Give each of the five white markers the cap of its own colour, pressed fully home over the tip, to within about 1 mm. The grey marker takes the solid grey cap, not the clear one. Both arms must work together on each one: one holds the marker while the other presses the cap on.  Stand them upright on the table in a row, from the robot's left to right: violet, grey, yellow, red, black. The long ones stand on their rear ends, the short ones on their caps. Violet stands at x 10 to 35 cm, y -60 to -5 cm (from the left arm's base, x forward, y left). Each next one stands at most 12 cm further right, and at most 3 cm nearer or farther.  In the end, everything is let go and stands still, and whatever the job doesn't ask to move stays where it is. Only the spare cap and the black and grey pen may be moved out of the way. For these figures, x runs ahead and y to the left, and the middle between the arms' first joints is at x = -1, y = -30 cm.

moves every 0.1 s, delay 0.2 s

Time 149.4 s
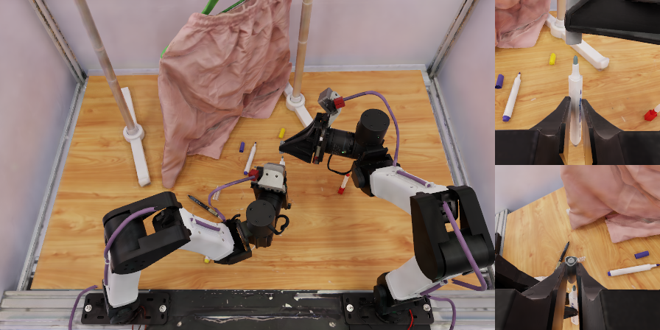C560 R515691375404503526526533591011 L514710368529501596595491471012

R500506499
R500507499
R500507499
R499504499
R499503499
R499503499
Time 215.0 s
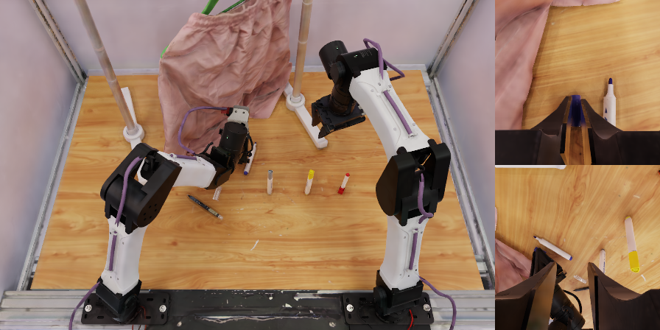C560 R539701392500599517536516408034 L486739403524552582596497473011

L508473464503519498490
L508478458503519498490
L509477455504519498490
L513475455505519497490
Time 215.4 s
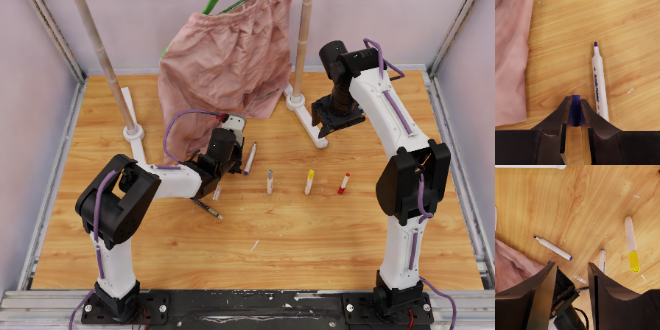C560 R539701392500599517536516408034 L484736392534554577592496461011

L516475454505519496490
L515477455505518495490
L514479455505518495490
L513481455505517495490
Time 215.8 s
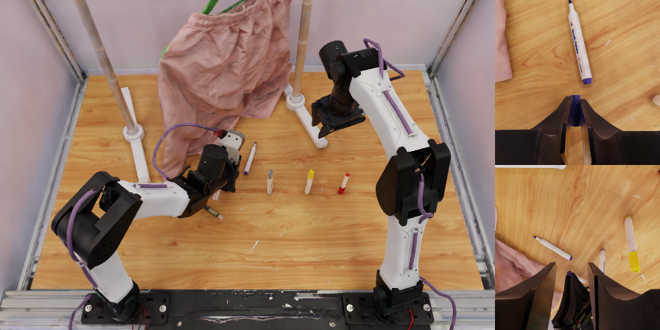C560 R539701392500599517536516408034 L484734377544555571586496449011

L513481455505517495490
L513482454506517495490
L512484454505517495490
L512487454505518496490
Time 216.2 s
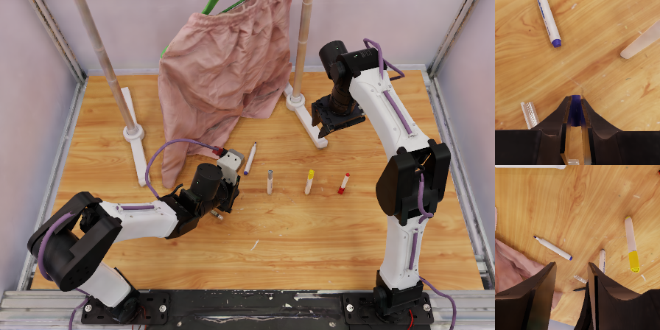C560 R539701392500599517536516408034 L485733363553554565579495439011

L511489454504518496490
L511491453504518496490
L509496455503519496490
L509499460503519497490
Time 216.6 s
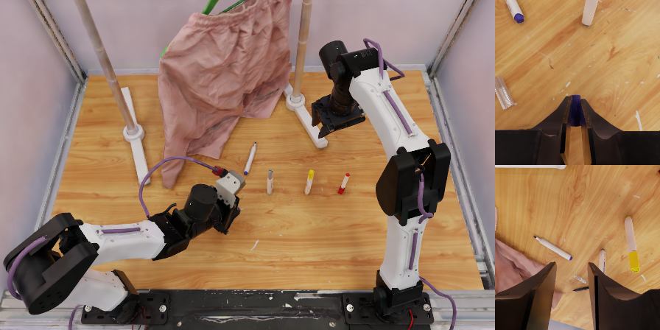C560 R539701392500599517536516408034 L486732348562552558570495429011

L508500467503518497490
L510497473503516496490
L512492479504514495490
L513492486504513494490
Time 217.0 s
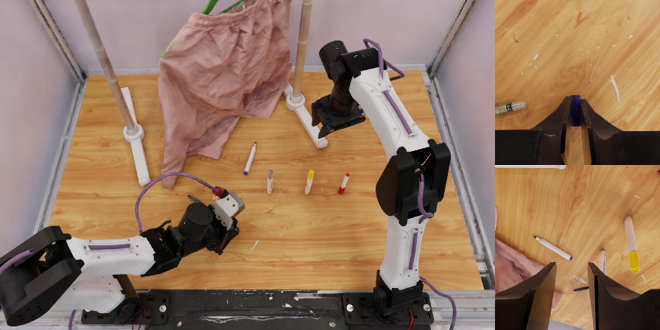C560 R539701392500599517536516408034 L485736338568554549561495421011

L513493491504512494490
L512496493504511494490
L511498494504511495490
L510499494504510495490
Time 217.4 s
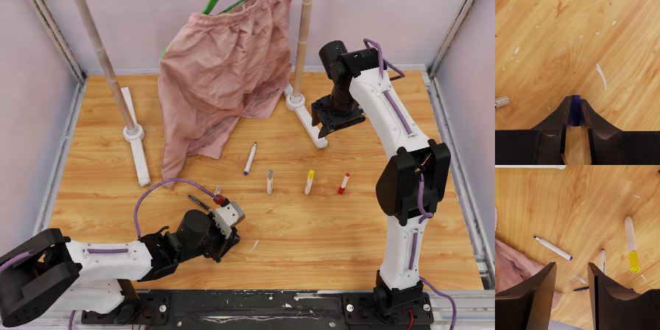C560 R539701392500599517536516408034 L486737334572553544555494417011

L511497496504510495490
L511496497504509495490
L511493498504508495490
L510490500504507494490
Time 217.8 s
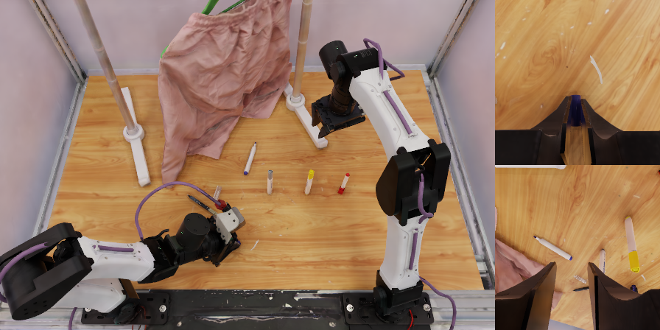C560 R539701392500599517536516408034 L486741333574554540551494414011

L509489500504506495490
L508489501503505495490
L508491500503505496490
L507491500503505496490
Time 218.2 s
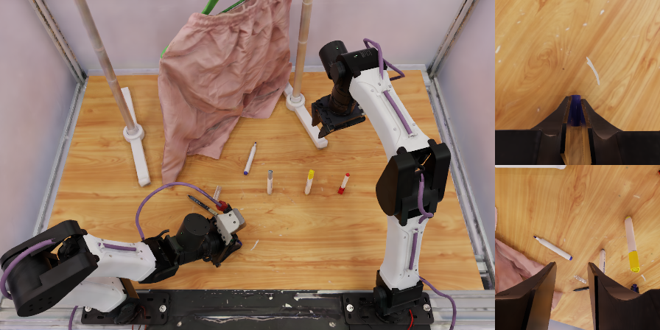C560 R539701392500599517536516408034 L487741333576552539549494413011

L507492500503504496490
L505494500502503498490
L503497500
hold
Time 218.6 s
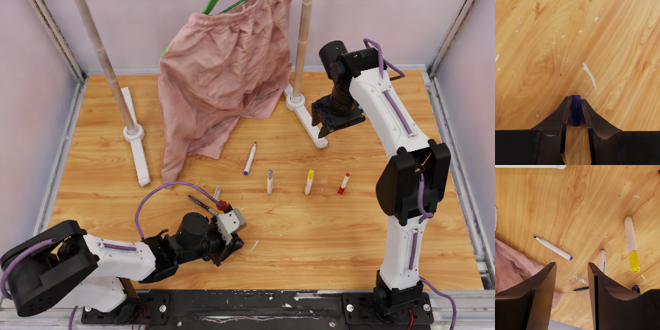C560 R539701392500599517536516408034 L489739333579549538546495411011

hold
hold
hold
L500502501499501499490
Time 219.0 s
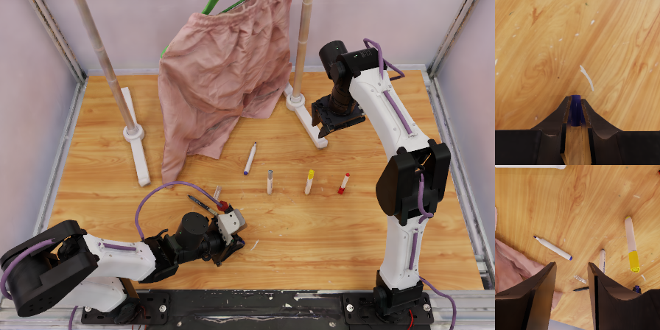C560 R539701392500599517536516408034 L489739332579549537545495411011

L500505501498502499490
L501508500498504498490
L501507498499504498490
L502505497500503498490
L501501497500502498490
L501500498
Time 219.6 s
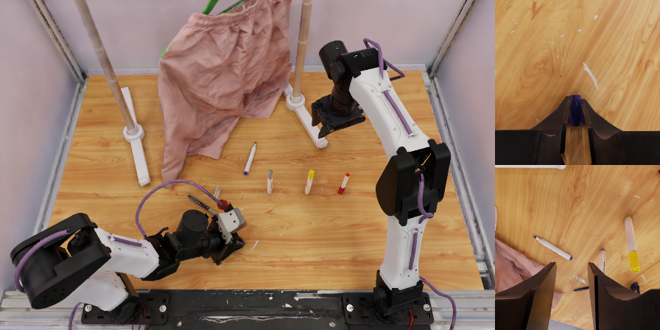C560 R539701392500599517536516408034 L489741333580549534543493410011

L500500498
L499501498
L498502498
L498502498
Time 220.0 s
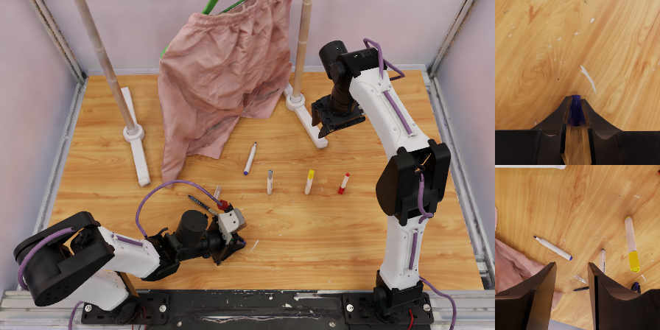C560 R539701392500599517536516408034 L490741333581548534542493410011

L498502498
L499502498
hold
hold
hold
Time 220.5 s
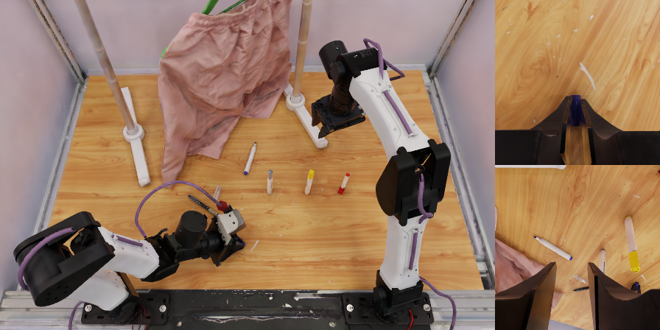C560 R539701392500599517536516408034 L489741333581548534542492410011

R495503501502495496500 L500501499500500500518
R490507502504490493500 L500501499500500500518
R488509503506486491500 L500500500500500500517
R487511503507482488500
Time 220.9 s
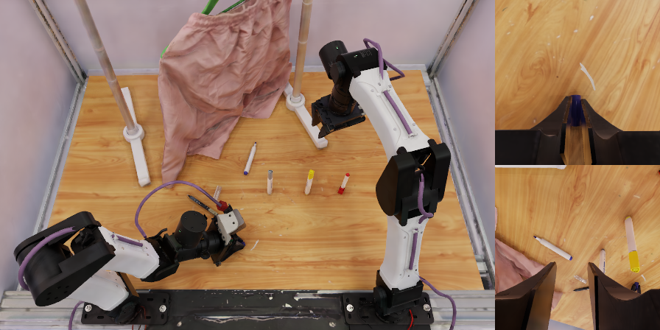C560 R539701392500598518538517409034 L489741333581548534542492410025

R490513503506482486500 L495488497
R493512503507482485500 L489477494
R489513504508481485500 L489479495496501505500
R486516503507481485500 L490490495491501512500
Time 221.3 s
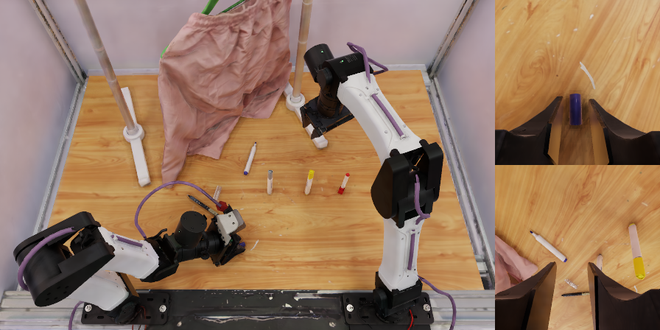C560 R533702393504597525554519418034 L489739332582546534542493409028

R479517504508481485500 L490511495485500523500
R473518505509481485500 L489519493482500528500
R468524506508482484500 L483521489482500530500
R465530506507484484500 L479516489484500529500
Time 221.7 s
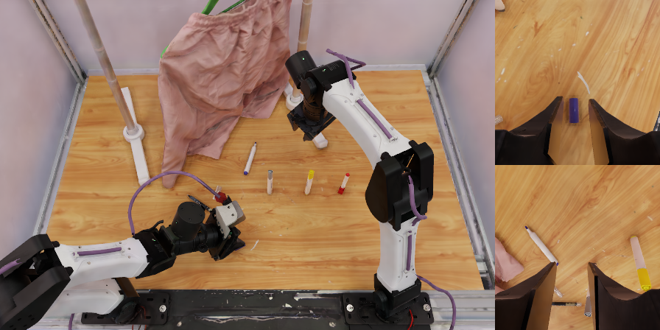C560 R526705393508594534570519431034 L489733333578555531542490410028

R474531507505488486500 L479513489488500524500
R474535509504489486500 L477511487489500524500
R473534510505490487500 L475508486490501524500
R475530510505491488500 L478504488491501522500
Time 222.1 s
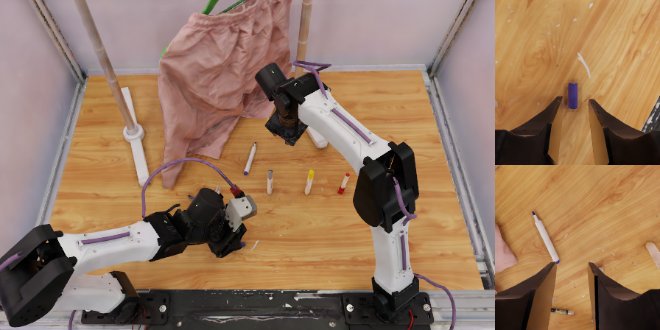C560 R515710392510590541581516444034 L486735331566572522545487412028

R468531509506489488500 L476500488492501522500
R466529511507488488500 L473498486491501523500
R471525512507490489500 L474498486492501522500
R474527512507489488500 L472495485492502523500
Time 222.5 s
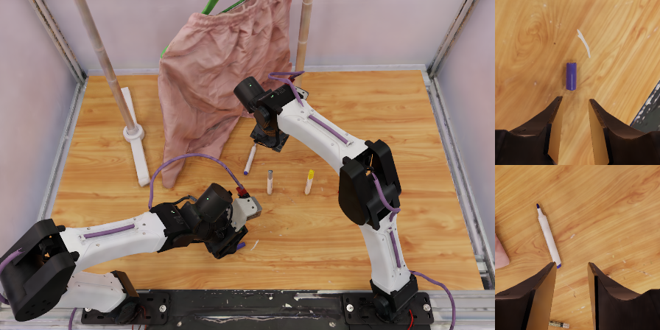C560 R506717393513588546588511454034 L482734328553583515546486412028

R479526511506490489500 L471494485493502522500
R483524511506491489500 L470492485493502521500
R487521510506493490500 L474493487494502518500
R492519509505494492500 L475492488495502517500
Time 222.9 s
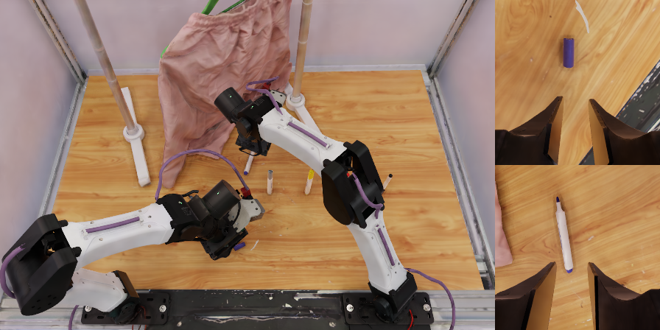C560 R498723394513585551593507464034 L478732325540591508547487413028

R496518508504496493500 L477492489496502516500
R499518508504497493500 L478491490496502515500
R501521506503498493500 L480491492497502514500
R501524504502498493500 L480491492497502513500
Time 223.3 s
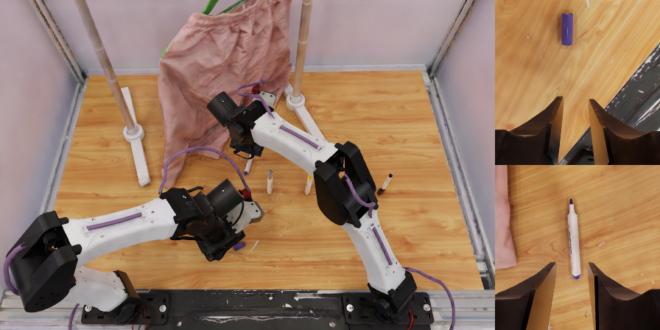C560 R495724395513583554595506469034 L474730323531595503547488413028

R502526503501498493500 L480491492497502513500
R503528501500498492500 L481491492497503512500
R503528500500498492500 L483492493498502511500
R504526499499499492500 L485494495498502509500
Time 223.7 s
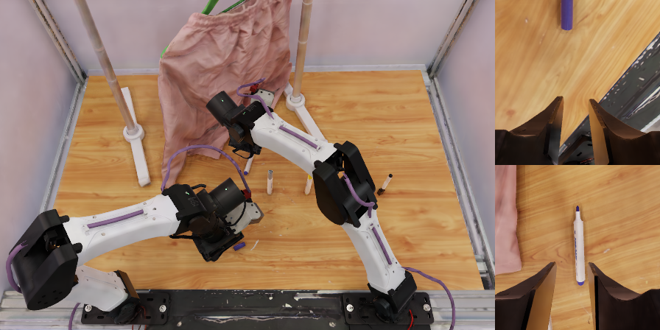C560 R494725397512582557595507470034 L472728322525597501548488413028

R504524498499499493500 L487495496499502507500
R505522498499499493500 L489495497499502506500
R504521498500499493500 L490495497500502506500
R504521498500499493500 L491495498500501506500
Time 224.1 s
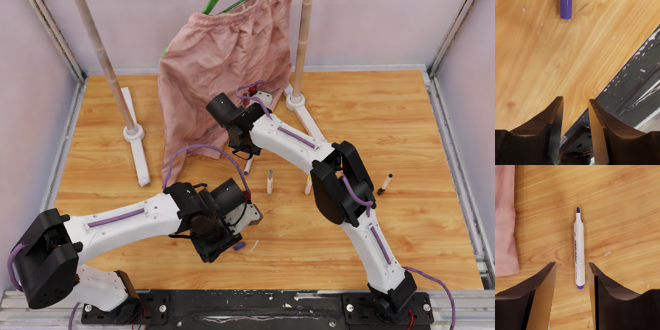C560 R494726397512582557596506471034 L470727321522598499547488413028

R504519497499500494500 L492496498500501505500
R503514498499500496500 L493498498499501504500
R502505499 L494500497499501503500
R502498501 L497501498
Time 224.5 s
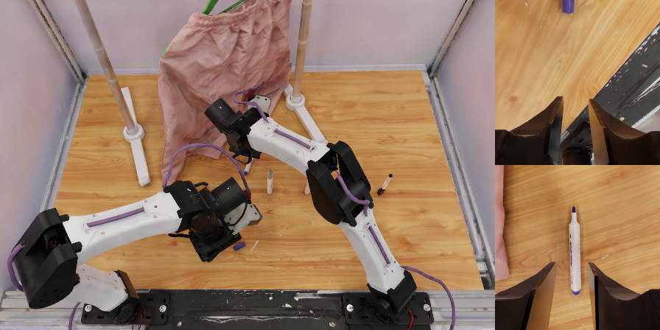C560 R495732397516581556596500472034 L469726321519598499547490412028

R501496501
R500496501
R500496500
R500496500
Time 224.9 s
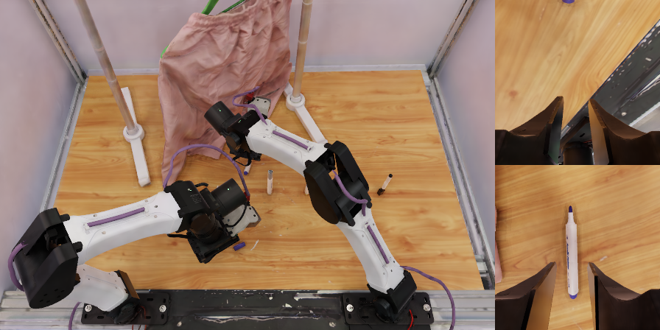C560 R495732397517581556596500472034 L468726320517599498547490412028

R500496500
R500496500
R500496500
R500496500
R500496500
R500496500
R501504503
R502509506
R503514508
R502514508
R502516507
R502518506
R502521505
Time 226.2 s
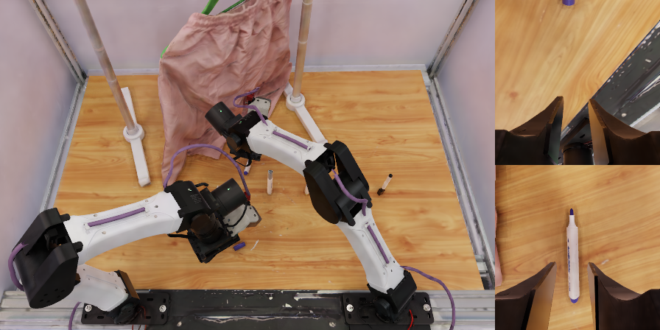C560 R496733398516580557596501472034 L468726320517599498547491412028

R501522504
R501522504
R501523504
R502525503497500498500
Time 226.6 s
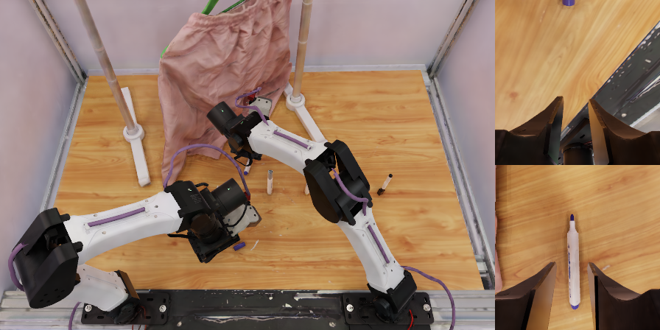C560 R496734399515580558596502472034 L468726320517599498547491412028

R503525501497500498500
R502523501497500498500
R502520501
R501518501
